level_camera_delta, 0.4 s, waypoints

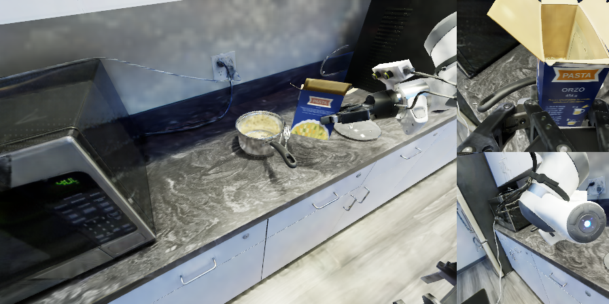R 248 310 459, -95 29 14, 24 37 90, 46. Camera 474, -6 67 74, 100 9 0

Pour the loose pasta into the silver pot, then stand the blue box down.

R543551475536475483460
